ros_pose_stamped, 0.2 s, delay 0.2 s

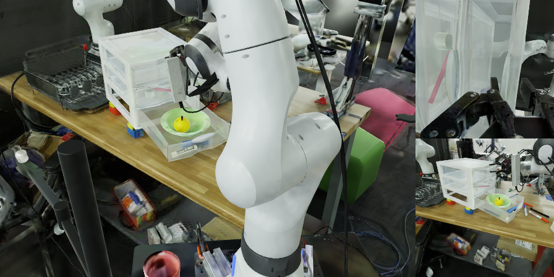R 720 197 293, 82 54 -19, 15 12 98, 29. Camera -531 169 793, 84 -7 -54, -8 -100 0
pose: {position: {x: 0.7203, y: 0.1971, z: 0.2926}, orientation: {x: 0.359, y: 0.683, z: 0.558, w: 0.306}}
gripper: {position: 0.0293}

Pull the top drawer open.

pose: {position: {x: 0.7296, y: 0.1976, z: 0.2873}, orientation: {x: 0.369, y: 0.685, z: 0.551, w: 0.301}}
gripper: {position: 0.0000}
